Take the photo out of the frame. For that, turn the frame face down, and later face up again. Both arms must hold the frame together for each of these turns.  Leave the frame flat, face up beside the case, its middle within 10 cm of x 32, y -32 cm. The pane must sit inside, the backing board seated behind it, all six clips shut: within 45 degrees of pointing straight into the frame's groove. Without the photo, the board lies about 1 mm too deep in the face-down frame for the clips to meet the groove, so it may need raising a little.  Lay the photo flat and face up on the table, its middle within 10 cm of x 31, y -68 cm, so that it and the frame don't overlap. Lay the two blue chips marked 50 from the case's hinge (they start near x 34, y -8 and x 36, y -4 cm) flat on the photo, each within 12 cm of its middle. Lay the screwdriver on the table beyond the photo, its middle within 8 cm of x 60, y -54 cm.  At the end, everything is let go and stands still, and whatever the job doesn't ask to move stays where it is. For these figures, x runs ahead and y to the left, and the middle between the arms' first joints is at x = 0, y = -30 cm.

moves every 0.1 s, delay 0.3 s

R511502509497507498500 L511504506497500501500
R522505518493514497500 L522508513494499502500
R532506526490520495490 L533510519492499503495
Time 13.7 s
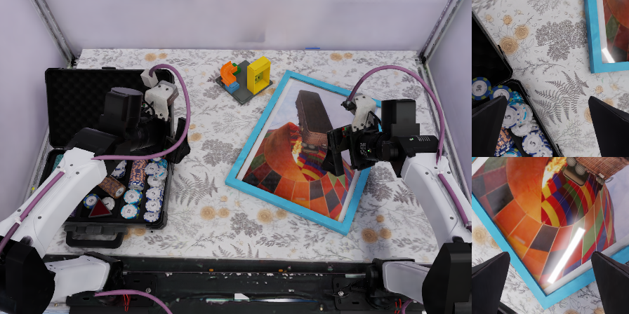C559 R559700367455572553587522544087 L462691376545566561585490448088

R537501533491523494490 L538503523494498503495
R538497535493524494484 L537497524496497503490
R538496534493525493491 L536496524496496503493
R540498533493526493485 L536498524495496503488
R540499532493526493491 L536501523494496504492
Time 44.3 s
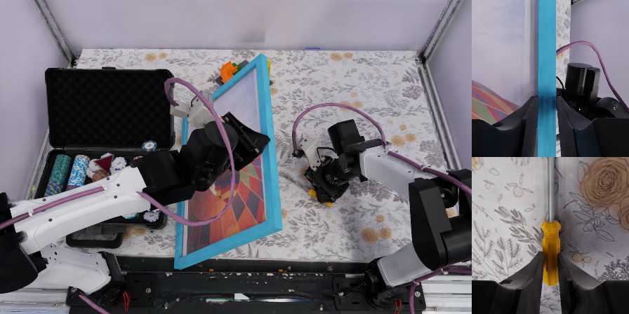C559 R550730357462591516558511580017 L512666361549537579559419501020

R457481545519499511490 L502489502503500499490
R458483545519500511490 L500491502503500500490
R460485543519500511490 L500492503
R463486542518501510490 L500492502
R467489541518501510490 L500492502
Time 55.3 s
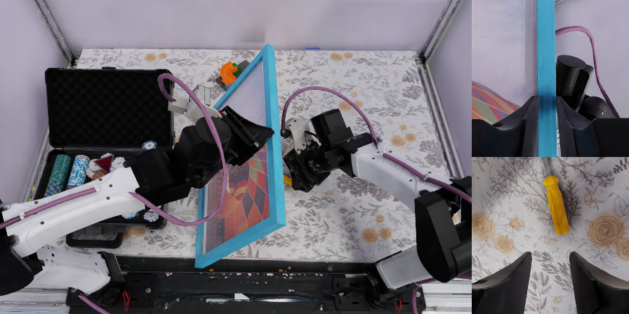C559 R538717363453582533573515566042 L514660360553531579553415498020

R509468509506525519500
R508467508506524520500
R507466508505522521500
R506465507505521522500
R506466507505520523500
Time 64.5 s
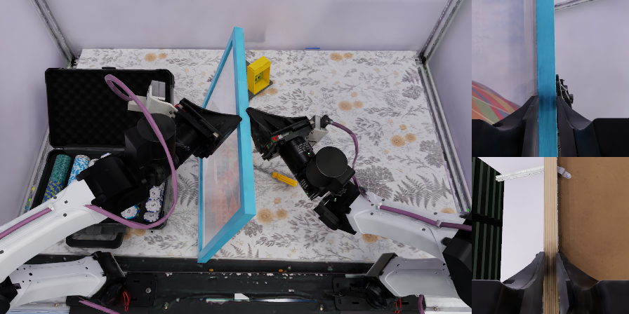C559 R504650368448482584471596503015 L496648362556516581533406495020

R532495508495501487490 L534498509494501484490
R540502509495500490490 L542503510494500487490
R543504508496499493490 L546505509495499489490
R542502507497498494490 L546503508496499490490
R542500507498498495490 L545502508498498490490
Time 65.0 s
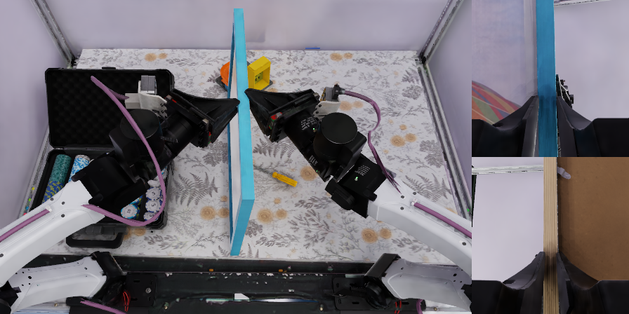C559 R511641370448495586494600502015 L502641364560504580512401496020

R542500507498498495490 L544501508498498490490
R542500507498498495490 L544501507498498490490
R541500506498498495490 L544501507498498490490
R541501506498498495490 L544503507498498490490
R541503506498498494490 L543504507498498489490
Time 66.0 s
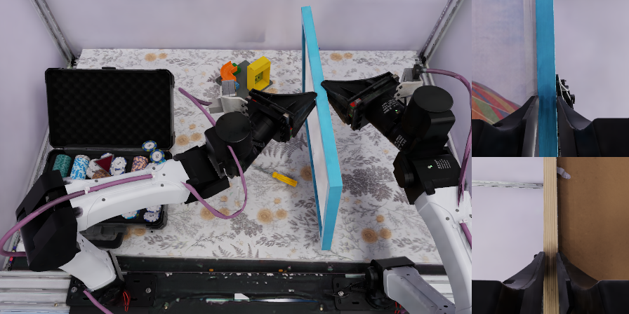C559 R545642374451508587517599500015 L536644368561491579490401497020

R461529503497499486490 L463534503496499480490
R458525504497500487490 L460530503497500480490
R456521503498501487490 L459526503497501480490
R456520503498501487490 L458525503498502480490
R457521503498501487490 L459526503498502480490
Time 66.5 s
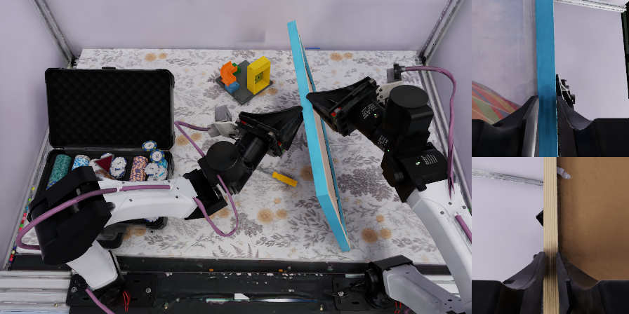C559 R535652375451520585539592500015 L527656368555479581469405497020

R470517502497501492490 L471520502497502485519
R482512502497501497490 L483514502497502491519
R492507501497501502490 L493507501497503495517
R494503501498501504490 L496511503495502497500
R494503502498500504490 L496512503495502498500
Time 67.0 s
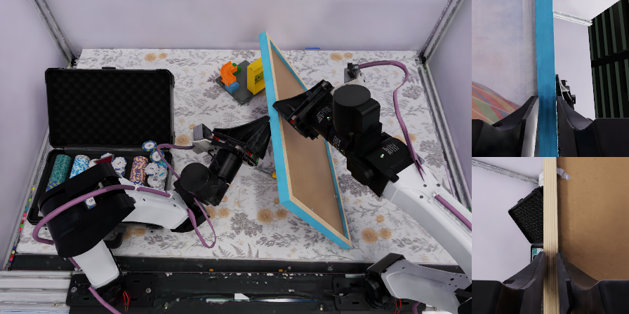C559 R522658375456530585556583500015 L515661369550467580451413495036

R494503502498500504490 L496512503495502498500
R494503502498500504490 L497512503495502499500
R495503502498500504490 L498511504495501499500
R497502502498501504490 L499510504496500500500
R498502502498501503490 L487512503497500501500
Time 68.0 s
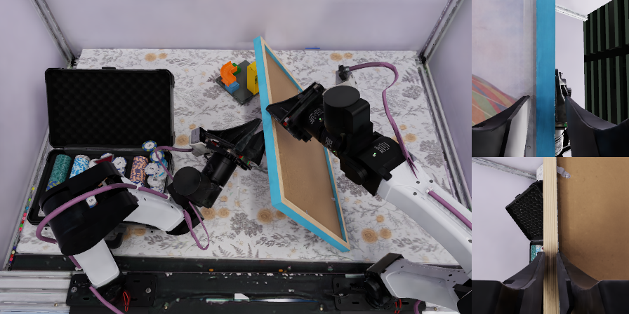C559 R518660374454531583554584499015 L511664366556468576449414502037

R511503503501504496490 L476484513502485527500
R513505504501505494490 L476482516502483528500
R501512504501505490490 L476480518503482530500
R487518504501504486490 L481492518500483534500
R474522504501504483490 L482509520497483539500
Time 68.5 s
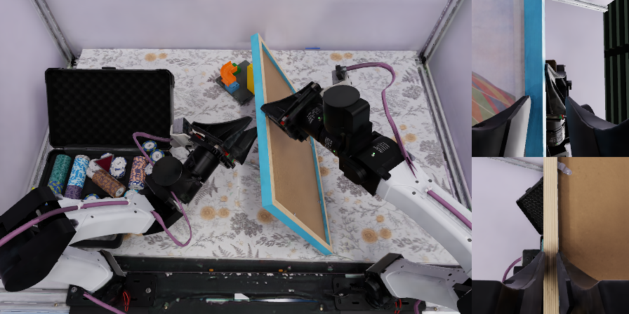C559 R517658374450529582549587500015 L505654365559475576466406496038

R464523504502502482490 L481518522495483542500
R465521507502503483490 L479518521495484543500
R469521507502504484490 L476514518495485543500
R470521507502504484490 L471514515496486542500
R471523507502504484490 L467516512496487542500
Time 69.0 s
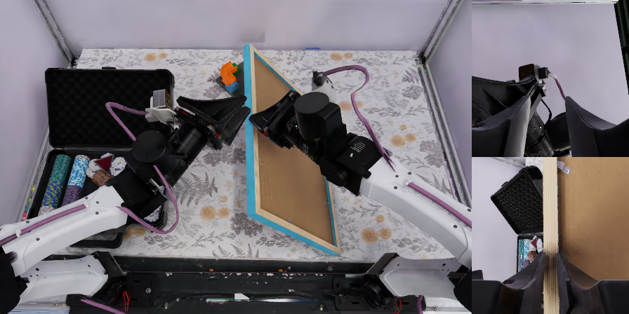C559 R508667373456538582566576500015 L502641365560485579492401487038

R472525507502504484490 L462522510496488543500
R473525507502504484490 L459526507495489543500
R474527507503504484490 L456532504495490542500
R475528507503504484490 L455536501495491542500
R476529506503503484490 L454540499496492542500
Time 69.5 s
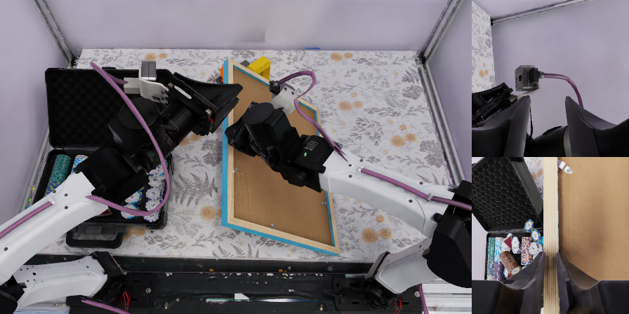C559 R495679373465546581580561500015 L498635366559504581526405486038

R477530506503503484490 L453538499496494542500
R479531506503503484490 L452537498496495541500
R479531506503503484490 L451535497496496540500
R481532505503503484490 L452536496496497540500
R482532505503503484490 L452538496495498541500
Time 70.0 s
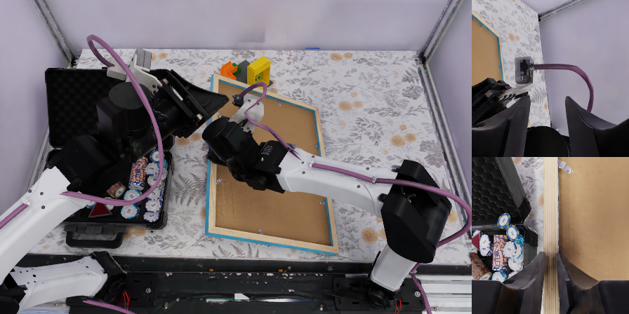C559 R486693374475553581590543500015 L489641364556526579557419486038

R484533504503502484490 L451538496494499541500
R485534503503502484490 L450538495493500540500
R486534503503502484490 L448537493493502540495
R487534503504502484490 L448536491492504539500
R490528503504502486490 L447534490492505539500
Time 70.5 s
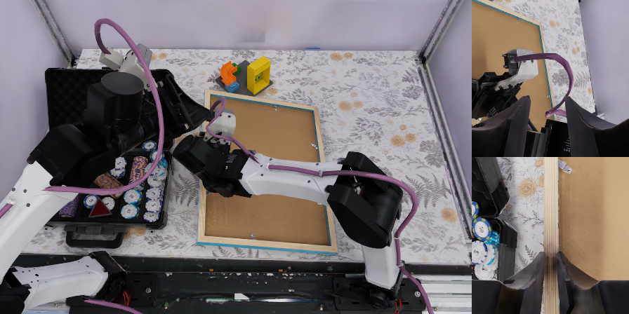C559 R479709375487557581597523500015 L480647361550544574579441483038

R493521502504501489490 L447534489491507538500
R494515502504501491490 L447534487490508537500
R494514503504502492490 L446533485489510536500
R494516503504502492490 L446532483489512535500
R494518502503501491490 L445531482488513534500
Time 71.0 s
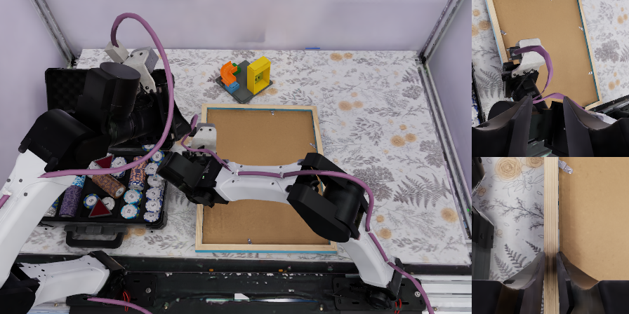C559 R477722374496558581600507500015 L470654359542563565590465475033

R495512501503501494490 L447529481488514532500
R495509500502501496490 L450526481488513529500
R496506499502500497490 L454523482489512526500
R496505499 L462517484492508522500
R496505499501500498540 L465514485492507520500
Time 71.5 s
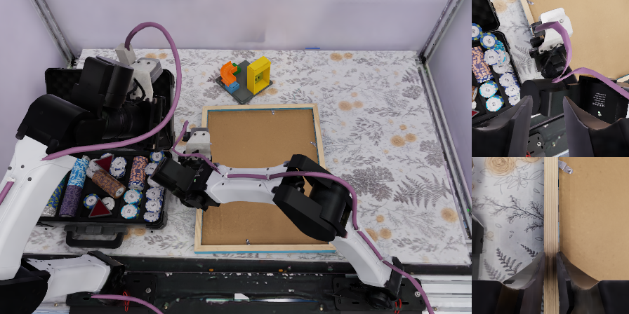C559 R476726376501557582600500499015 L460662356535578551591484462033

R496505498501500498540 L466512486493506518500
R497505498501500498539 L465512487493505517500
R501506497501500497507 L465512487493504517500
R504506498500500497500 L467512486493505517500
R505504499 L468512486492505517500
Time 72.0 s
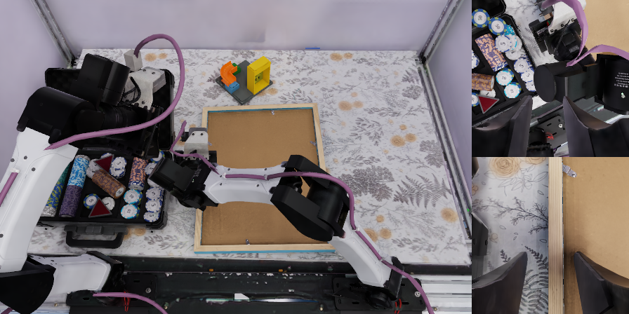C559 R474726376500556583600501499055 L455665354532584543588490453033

R505502500 L468511487492504516500
R504502500 L470509488493502515500
R504503500 L473508488495501514500
R504503500 L475506488496500513500
R504502499 L475505488496499512500
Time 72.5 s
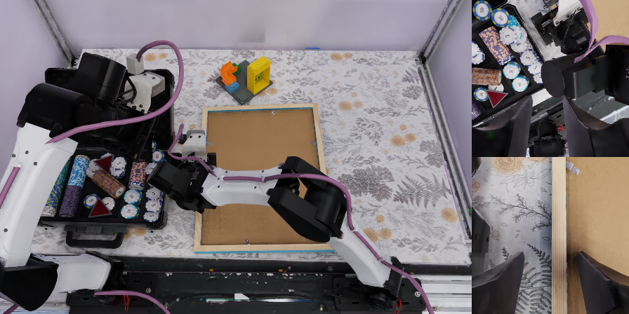C559 R474727375501555583600499499058 L452667354531587538585492448033

R504502499 L475505488496499512500
R504503499 L475505488496499512500
R504502499 L477505489496499512500
R503502499 L480504491497498510500
R503502499 L485503493498498508500
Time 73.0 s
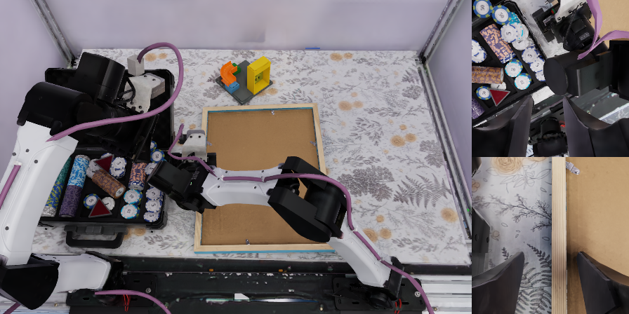C559 R474727375501555583600499499058 L451668353530588536584494447033

R503502499 L489502496499498505500
R503502499 L494501498500498503500
R502502498 L498500499
R501502498
R501502498
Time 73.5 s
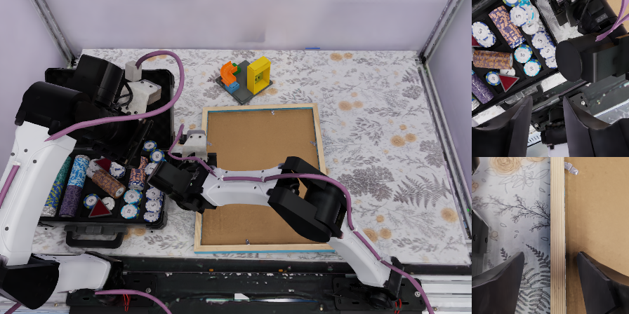C559 R474727375501555584600499499058 L446669351521592534585500447033

R501502498 L502499500
R501502498 L503500501
R501502498 L502501501
R501502498 L503500501
R501502498 L502500501
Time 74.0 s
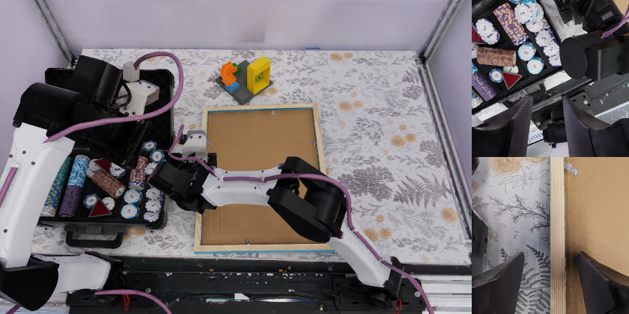C559 R474727375501555584600499499058 L445668351520592535585501448033

R501502498 L502500501
R501502498 L502500501
R501497498
R501492498
R500481499
R499470499
R497456501
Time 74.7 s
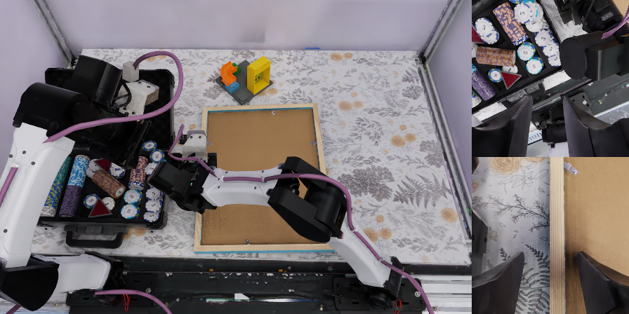C559 R475727375502555583600498499058 L445668350520592535586501449033

R492441503502501504500
R486442507504501508500
R484447508506501510500
R486459508506501510500
R486468508506501510500
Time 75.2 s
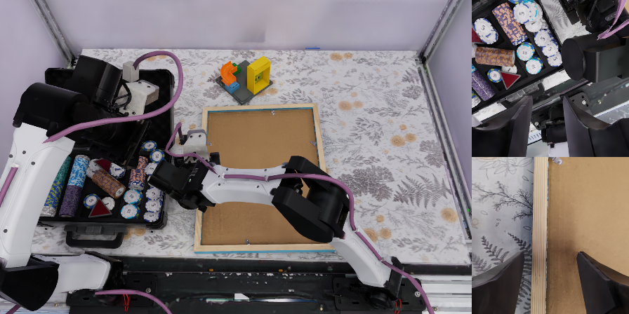C559 R478723373506560580599489501058 L445668350520592535586500449033

R485469509506501510500
R484469509506501511500
R484469509506501511500
R487474508505501509500
R491483506504501507500
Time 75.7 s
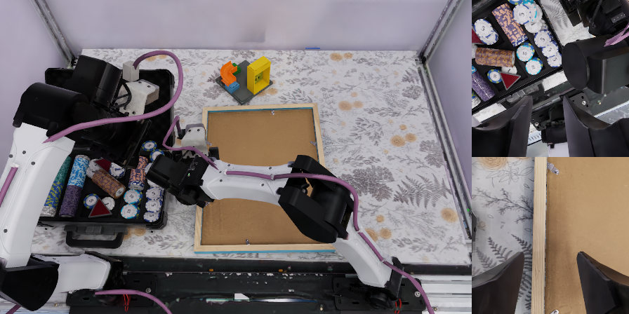C559 R478719373506560580599489501058 L445668351521591535586500449033

R496494504503501503500
R499503502
R502505501
R503505501
R503506500
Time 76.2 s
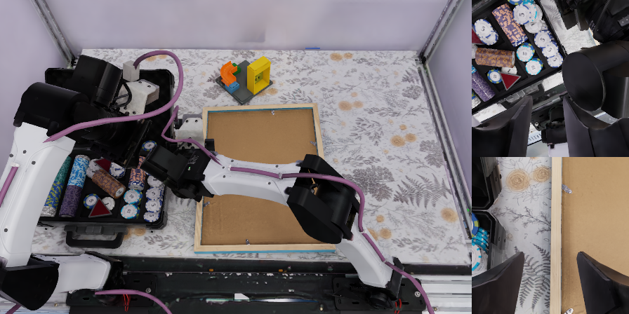C559 R474711375500556583600499500058 L445668351521591535586500449033

R503506500
R503506500
R503506500
R502507499
R502507499
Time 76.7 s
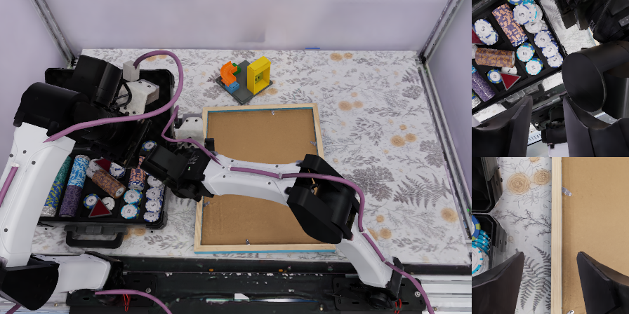C559 R474711375501555583600499500058 L445668351521591535586500449033

R502507499
R511506507
R520505515
R529503523499500500500
R531492530
R527480532501498506492 L511508496496498499500
R521474531503496508492 L522517491493496498500
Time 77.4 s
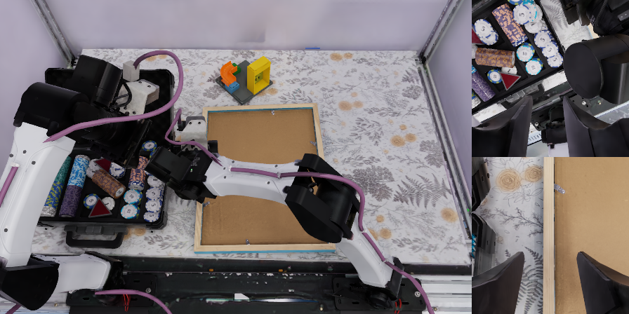C559 R478715377504556583600495498058 L445668351521591535586500449033

R519478529503495508490 L531524488490494497500
R519484528503494506500 L532531486488491497500
R519488529503494505493 L530532488488488499500
R519488530504493505500 L531531488489486499500
R519486530505493505493 L531531489489486500500
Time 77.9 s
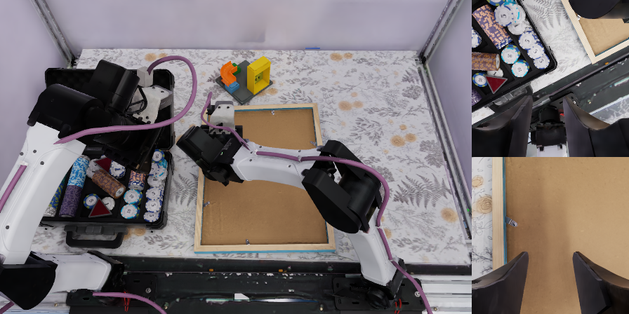C559 R495715390508555583600495493046 L454673347524593528585494448033

R519484531506493505500 L530531489490485501500
R518482532508493505493 L530531489490485502500
R517482532509492504495 L530531489490485502500
R517483532509492504493 L530531489491485503500
R517482533510492503495 L529532489491485504500
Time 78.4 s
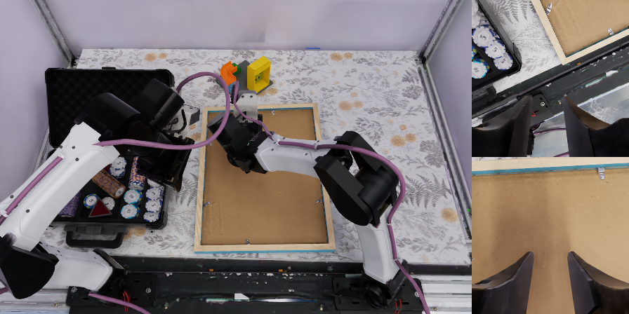C559 R508718399510553584600494493038 L467682342523596518589486457033

R516485534511492503500 L529532488491485505500
R516489533512492502500 L528532488492486505500
R515497532510492502500 L527532488492486506500
R514505531508493502500 L527532488493486507500
R504506523505493502500 L527532488493486508500
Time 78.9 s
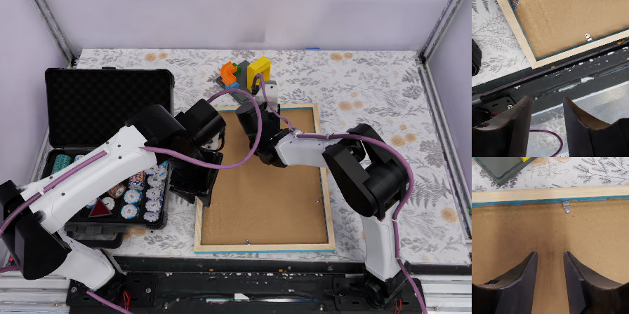C559 R522719411510546588599492493030 L483693336519598508594484470033

R496506513503492501500 L527531488494486508500
R489501506502492501500 L528528490496486507500
R487498504502492502500 L529525492497486506500
R488498503501493502500 L520515497499488505500
R489500502501493502500 L513518499500489505500
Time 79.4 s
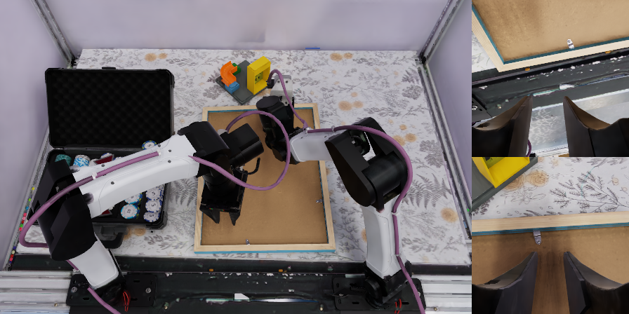C559 R529721418510541591599492492030 L495705330510599499598490482033

R491500502500495501500 L507519500500490506500
R494501501500496501500 L506522499500491506500
R496502500 L502518499500493506500
R498501500 L498516501501495505500
L494514502501496504500
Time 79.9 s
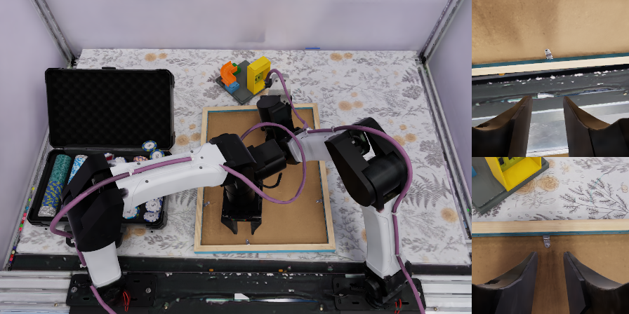C559 R527720419505540592600494498030 L503713327507600497599493493033

L492516502501497504500
L489518501501498505500
L487520499500498506500
L487519499500498506500
L487518499500499506500
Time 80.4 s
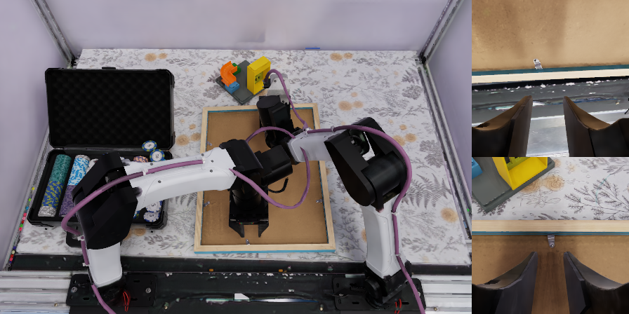C559 R526720419503540592600495499030 L506716328508600498600492496033

L487518499500499506500
L486515499500499506500
L486512499500499506500
L486510499500499506500
L486509499500499507500
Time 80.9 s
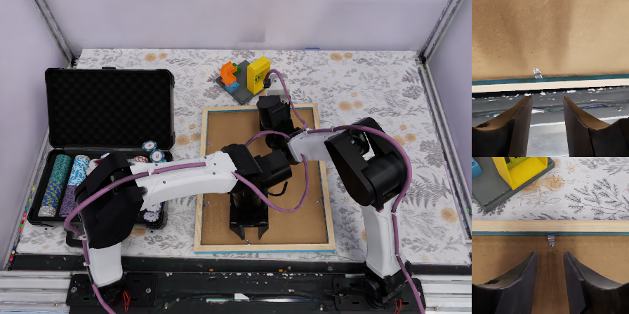C559 R526720419503540592600495499030 L506720328509600498600491496033

L485509498500499507500
L485509498500499507500
L485508498500499506500
L489505498500499505500
L493502499500499503500
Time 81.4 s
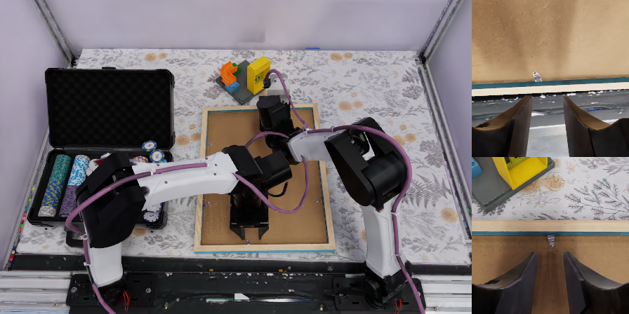C559 R526720419503540592600495499030 L506721328507600498600493496033

L496500500
L497499499
L498499499
L498499499
hold
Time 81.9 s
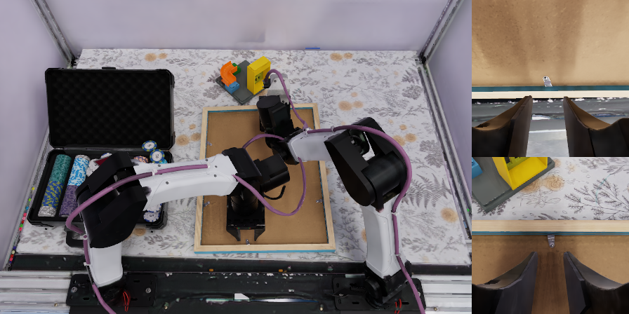C559 R526720419503540592600495499030 L504722328504600499600496497033

hold
hold
hold
hold
hold
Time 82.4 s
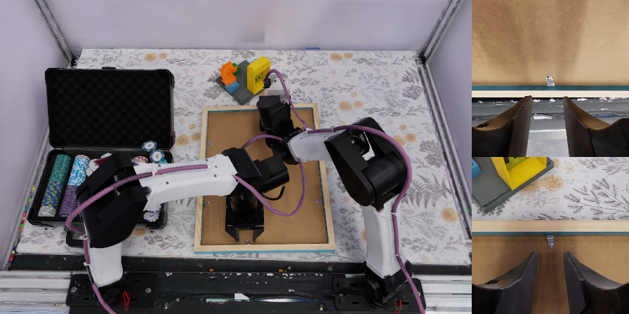C559 R526720419503540592600494499030 L503723328503600499600497497033

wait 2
R500502509 L502503502499499500500
R500503515 L503506503
R498503520501499499500 L504508504499498499500
R497497520 L504508503
R496495516503498501500 L504512502
R496496512503497501500 L504515502
R495500510502497502500 L505516503
R495501509502497502500 L506515503
R495503508502497501500 L507514503
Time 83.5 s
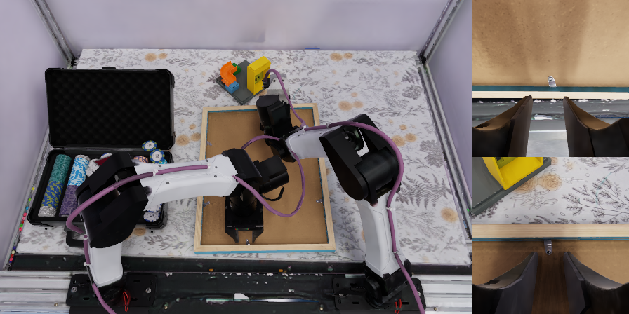C559 R527724422505541591600493498030 L502724327502600498600498497033

R495505507501497501500 L506514503
R495507506 L505515503
R496505505 L505512502
R497506504 L506510502
R497507503498497500500 L505509503
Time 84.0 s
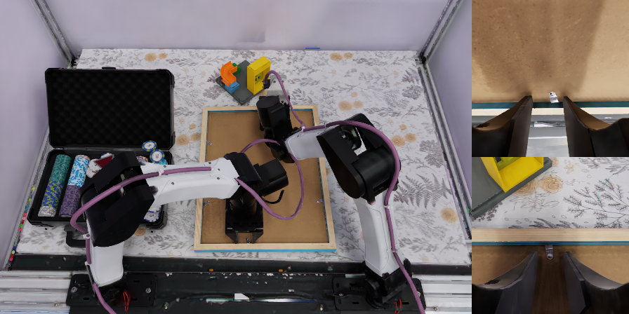C559 R527725423505539592600494498030 L502727327502600498600498498033

R498508502498497499500 L505508503
R498508502498497499500 L505508503
R498508501498497499500 L505508503
R499508500497498499500 L505507502
R500509498497499499500 L504505502
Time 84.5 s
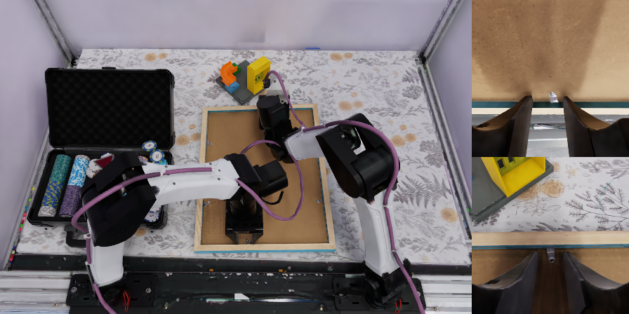C559 R526724424504537593600495498030 L503728327502600498600498498033

R501509498497499499500 L503505503
R502509497497500499500 L502505503
R503509496497500499500 L501505503
R503508497497501499500 L501505503
R503508497497501499500 L501504503
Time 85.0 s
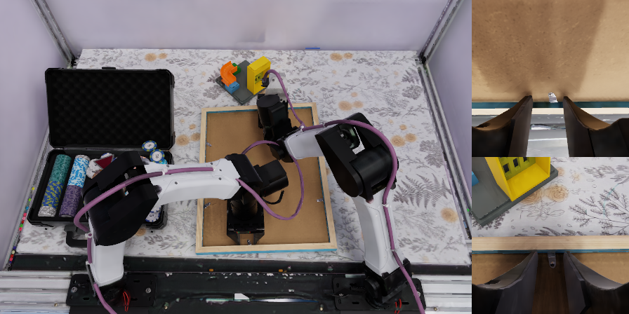C559 R525724425502536593600495500030 L503729327504600497600496498033

R503508497497501499500 L501504503
R503508497497500499500 L501504503
R503508496497500499500 L501504503
R503508496497501499500 L501504503
R503508496497501498500 L501504503
R503508496497501499500 L501504503
R503504498497499499489 L499502502502497501485
R504500499496498499489 L497499501502494501485
R503502499497497499473 L495501501502492502471
R501504498497496499480 L493503501502492503480
R501504497497496499489 L492503501502494503489
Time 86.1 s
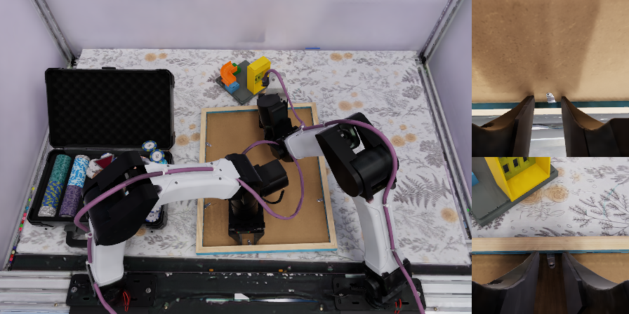C559 R526724425502537593600495500020 L505729327505600496600495500020

R503504497497498499494 L491503501501496503493
R502504496497490499494 L492502501502506503493
R501503496497482499494 L492502500503515503493
R500503495497475498494 L493502500503522503493
R500503495497471498494 L493502500503528504493
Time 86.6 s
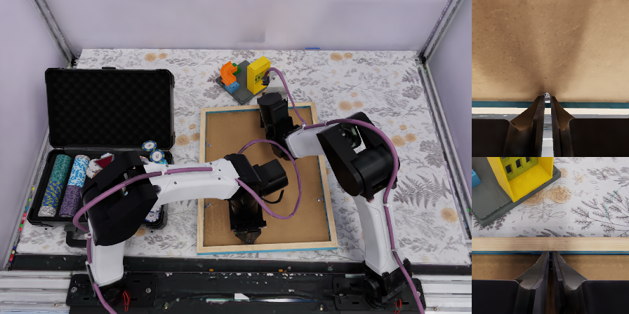C559 R525724426499537593600496503007 L505729327506600497600494507007

R499503494497470497493 L493501500503531504493
R500504493497469496493 L493502499503533505493
R499504491497469496493 L492502497503535505493
R499504489498469495493 L492502496504537505493
R499504489498470495493 L492502495504539505493
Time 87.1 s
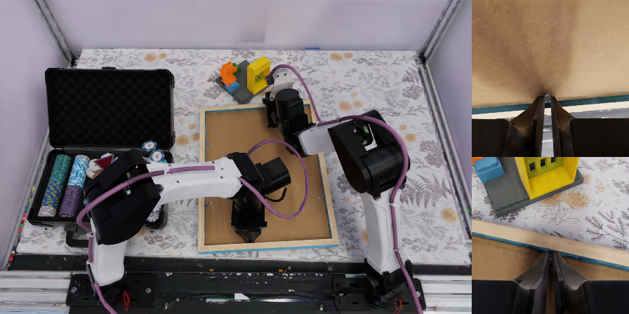C559 R524724427473538588596499530007 L506728329508600497599492489007

R498504489498470495493 L493502494504539505493
R497503490498470495493 L493501494504539505493
R496504490498470496493 L493502494503538505493
R496504490499470496494 L493502494503538505493
R496504489499470497494 L493502493503537505493
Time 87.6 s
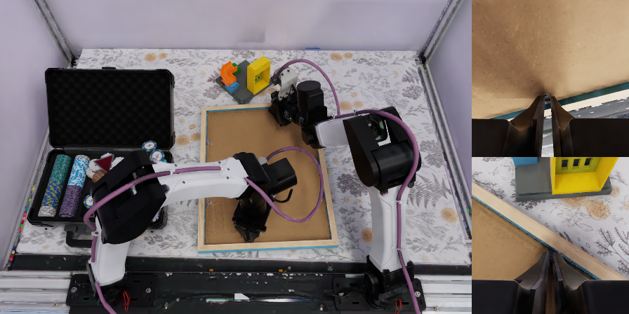C559 R524724426442540571577499564007 L506728329507600498588493454007

R496504489499471497494 L494502493502536505493
R496504489499471497494 L494502493502535505493
R497504490500479497494 L494502492502535505493
R497504490500487497494 L494502492502535504493
R498504492500494497494 L494502492501535504493
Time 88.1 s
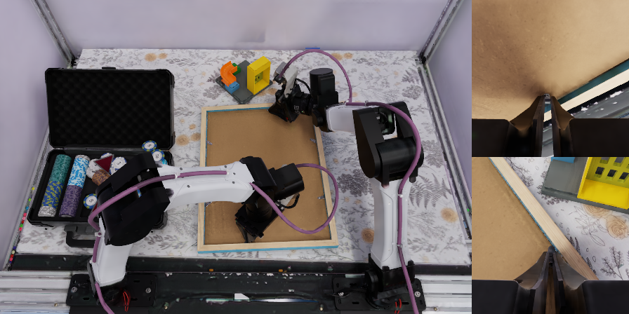C559 R523724425421541546550501587007 L507728329506600499565495425007

R499504493500497497494 L494502492501535504493
R498504494500498497494 L494502492500527505493
R498504494 L494502492500519505493
R498503495 L494502493500513505493
R499503495 L494502493499509504493
